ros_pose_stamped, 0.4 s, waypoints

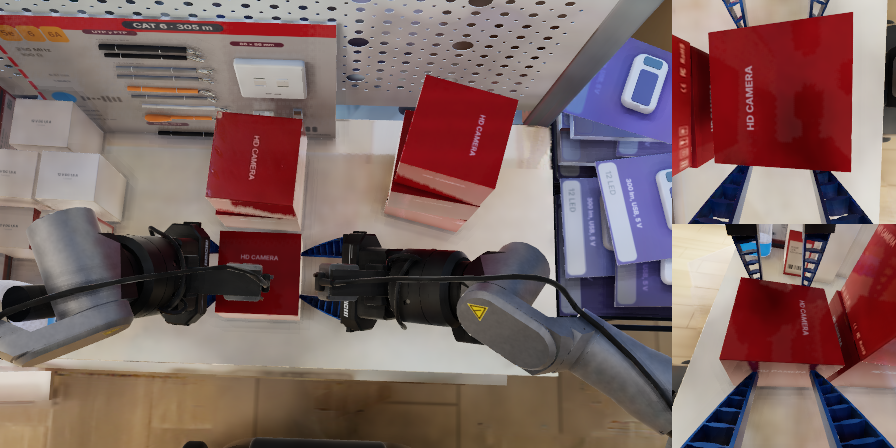R 309 32 69, 10 81 -58, 99 1 17, 51. L 308 157 76, 16 -31 -94, -99 0 -17, 51. Camera 198 -8 994, 19 1 -98, 4 -100 0
right_pose: {position: {x: 0.3090, y: 0.0324, z: 0.0694}, orientation: {x: -0.599, y: -0.658, z: -0.372, w: 0.265}}
right_gripper: {position: 0.0511}
left_pose: {position: {x: 0.3078, y: 0.1572, z: 0.0759}, orientation: {x: 0.687, y: -0.705, z: 0.172, w: 0.051}}
left_gripper: {position: 0.0509}

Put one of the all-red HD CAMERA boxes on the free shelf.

right_pose: {position: {x: 0.3075, y: 0.0376, z: 0.0678}, orientation: {x: -0.597, y: -0.655, z: -0.377, w: 0.271}}
right_gripper: {position: 0.0501}
left_pose: {position: {x: 0.3066, y: 0.1476, z: 0.0724}, orientation: {x: 0.683, y: -0.705, z: 0.182, w: 0.060}}
left_gripper: {position: 0.0497}
